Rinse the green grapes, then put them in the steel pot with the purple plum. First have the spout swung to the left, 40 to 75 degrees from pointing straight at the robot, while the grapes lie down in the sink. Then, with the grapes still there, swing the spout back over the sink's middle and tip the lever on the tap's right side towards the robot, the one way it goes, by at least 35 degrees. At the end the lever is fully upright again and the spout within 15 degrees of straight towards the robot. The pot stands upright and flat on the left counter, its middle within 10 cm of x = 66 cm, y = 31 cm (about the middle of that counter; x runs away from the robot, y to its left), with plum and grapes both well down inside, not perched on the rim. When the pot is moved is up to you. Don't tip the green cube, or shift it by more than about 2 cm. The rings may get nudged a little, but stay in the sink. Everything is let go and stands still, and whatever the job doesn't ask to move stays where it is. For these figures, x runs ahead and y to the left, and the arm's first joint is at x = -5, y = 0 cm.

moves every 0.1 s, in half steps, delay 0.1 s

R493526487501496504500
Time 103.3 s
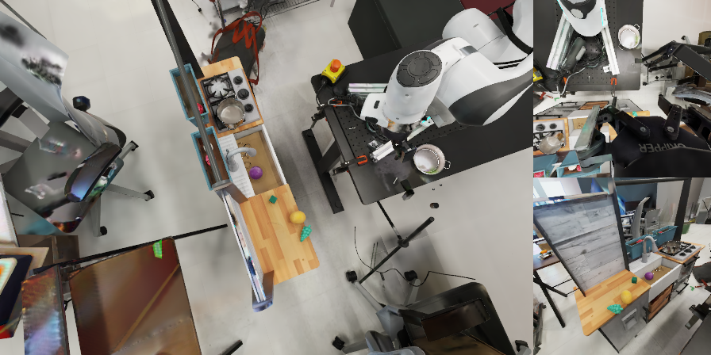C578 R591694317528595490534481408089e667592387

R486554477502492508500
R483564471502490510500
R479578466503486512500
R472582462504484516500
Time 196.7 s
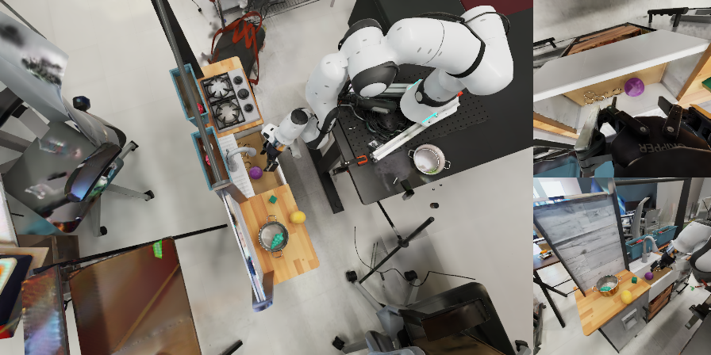C578 R495816336460587471517476404089e571673376

R491510480496496507500
R494508483497498505500
R497504488
R497500495
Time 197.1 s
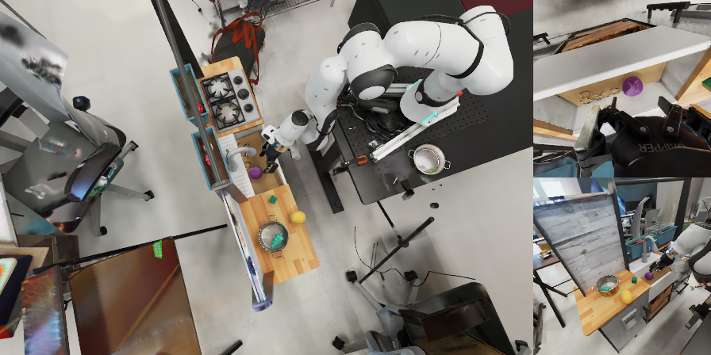C578 R494817333458585469518475405089e571676375

R498496499
R499496502
R501498504
R503498503
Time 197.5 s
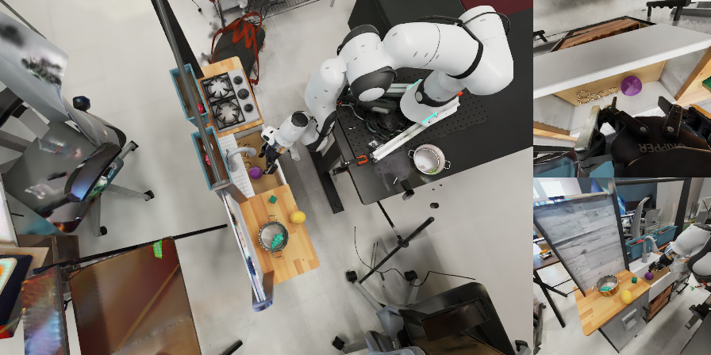C578 R494817333457585469519475405089e571677375

R503498505
R503498503
R503498503
R504498501
R504498501
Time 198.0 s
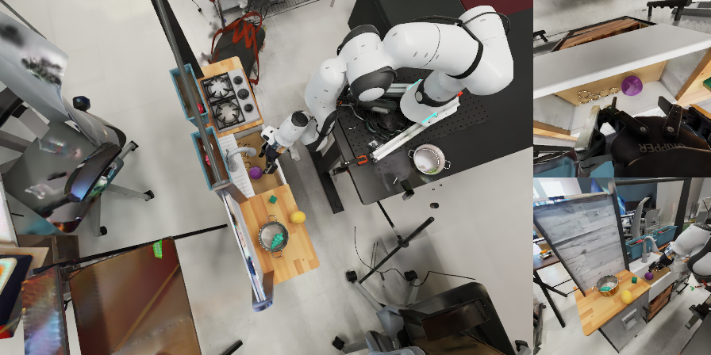C578 R494817333457585469519475405089e571678375

R504498501
R495520495
R487544491
R478564485
R470574481
R472564480
R469558481
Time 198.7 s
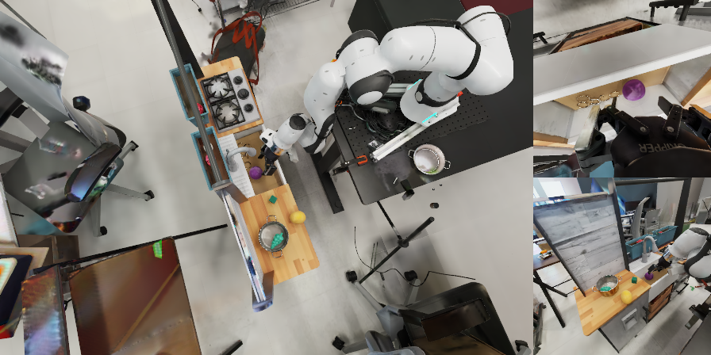C578 R493823332458586470518476405089e572683374

R468550487
R467544490
R469540493
R474532494
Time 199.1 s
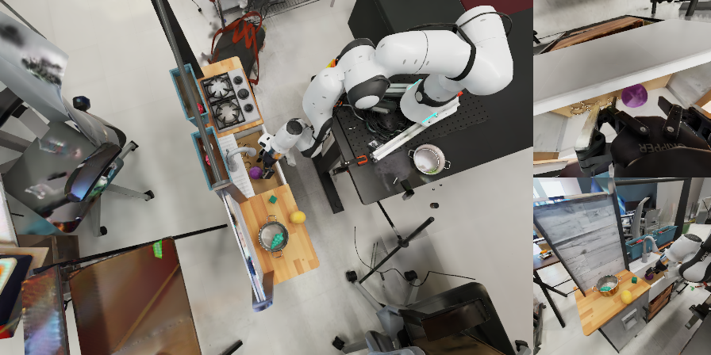C578 R490829329458586470518475405089e573691375

R476530496
R478526495
R478526493
R478526493
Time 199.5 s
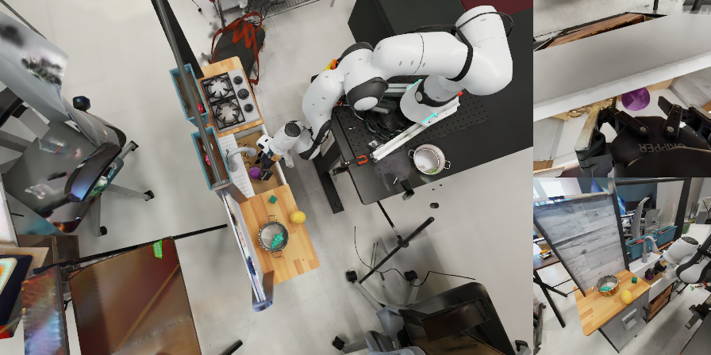C578 R489832328458586470518475405089e575696375

R481524497
R484520500
R486516503
R489512505
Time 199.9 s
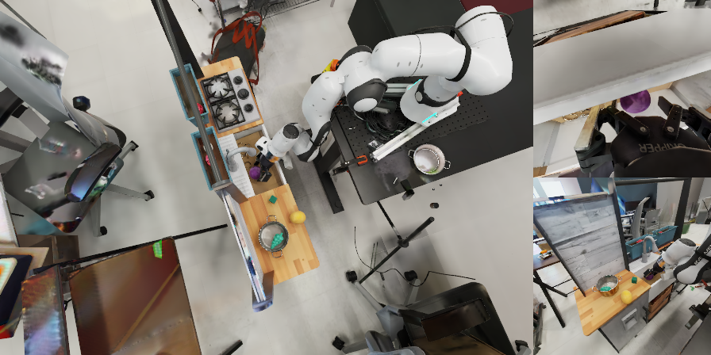C578 R487834327458585470518475405089e576699376

R489510505
R491510504500498500460
R491508504500498500460
R495506503500498500460
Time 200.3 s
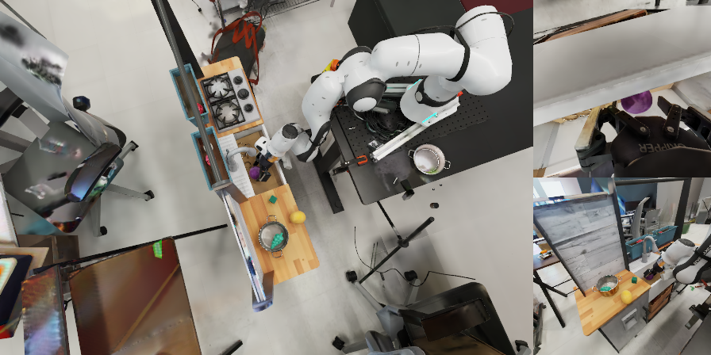C578 R486834327458585469518475405082e576700376

R498504500500500500460
R501502498500500500460
R503502495500500500460
R503502497500500500460
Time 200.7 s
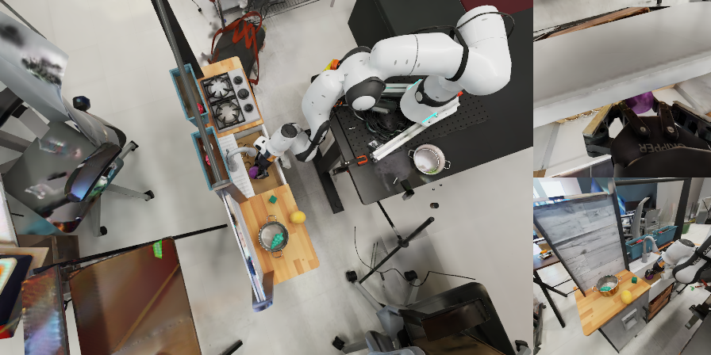C578 R485835328458585469519475405055e577702378

R503502497500500500460
R503500497500500500460
R503500497
R503500497
hold
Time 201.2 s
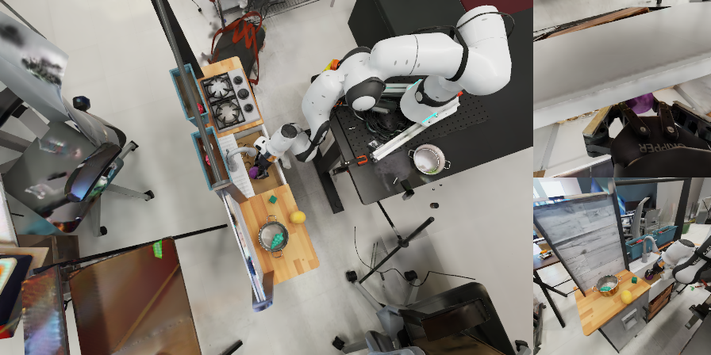C578 R486835328458585469519475405055e577702378

hold
hold
hold
hold
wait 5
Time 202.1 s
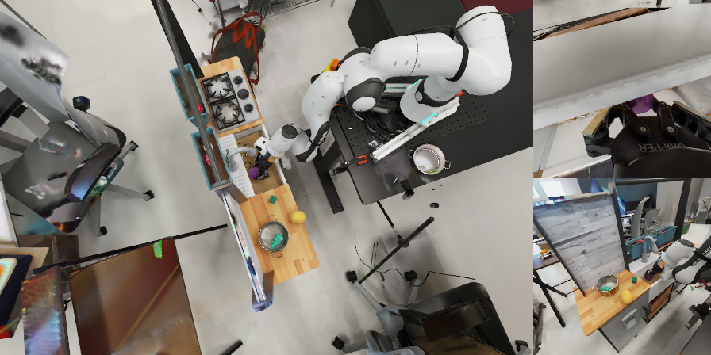C578 R486835327458585469519475405055e577702377

R500460500
R500422498500498500490
R509398496
R519384495501500496490
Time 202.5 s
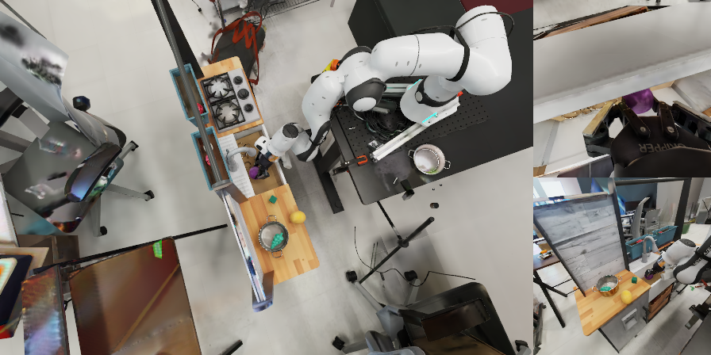C578 R486832327456584468520475405055e576698376

R540378480501506496490
R561380462501510496490
R559378432501512496490
R549376407501514496490
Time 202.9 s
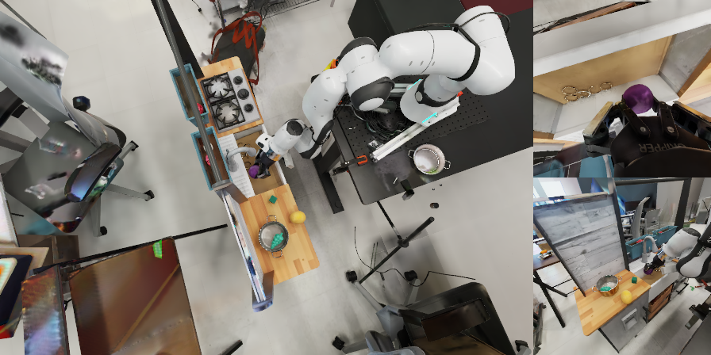C578 R487818324453583469517474405055e573683368

R533378393501514496490
R522382389501514494490
R523402400502512491490
R526426415503512489490
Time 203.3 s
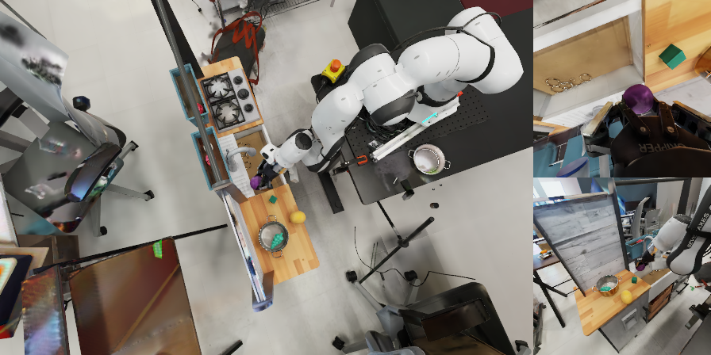C578 R489801307450582472510473404055e577668351

R528444429503510489490
R530456431503510489490
R534464428503510489490
R533466424505508488490
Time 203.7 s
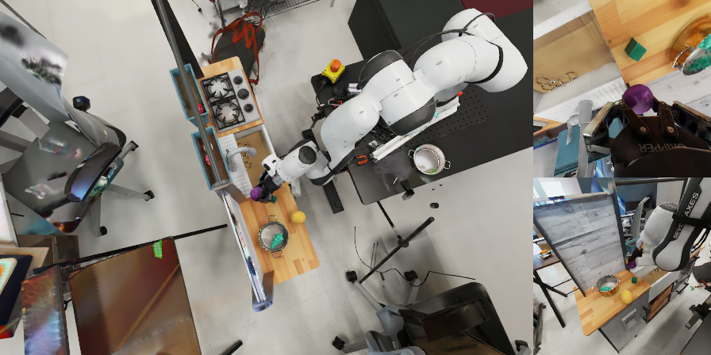C578 R489792294450582474504472404055e583660341

R533470418505508488490
R532472412505508488490
R527476411503508489490
R526486407503508489490
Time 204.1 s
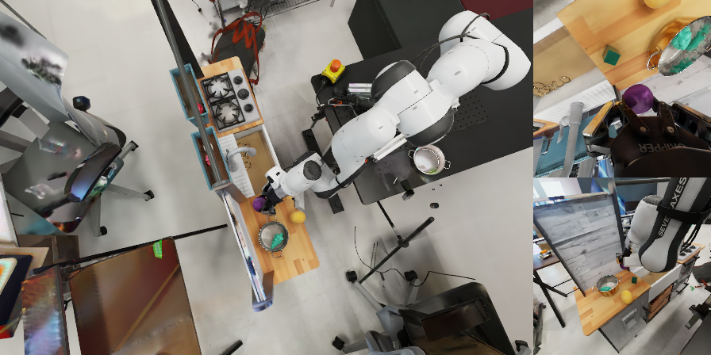C578 R493787282451584477498473404055e589657332

R526496407505510488490
R525502411505510488490
R525514409506510490490
R524528407504510491490
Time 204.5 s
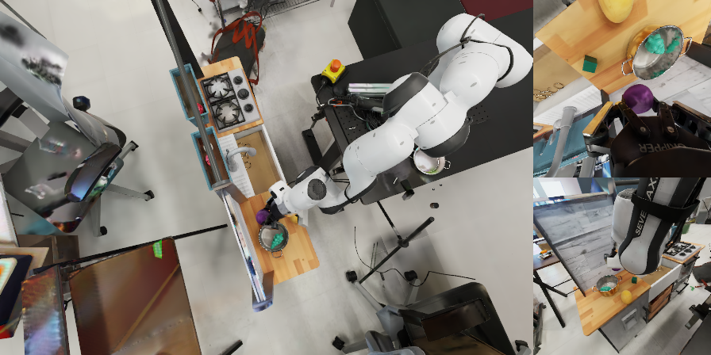C578 R496784268452586480492474404055e596657324

R521538417504508493490
R516562424504508493490e530588462
R511576436504506493490e523602470
R507574447505504495490
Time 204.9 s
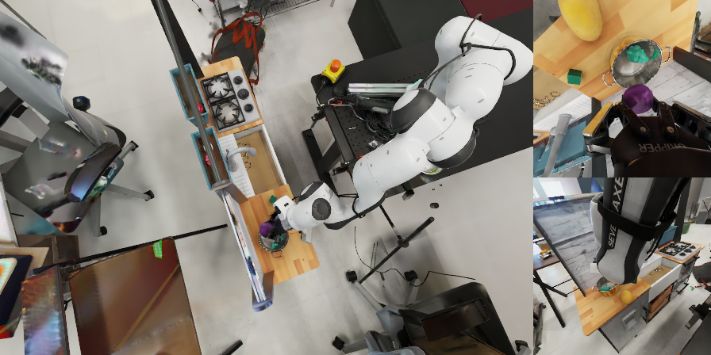C578 R500786257454587484486475404055e602662318

R503578464505500495490
R500574482505498495490
R496562493
R495556497
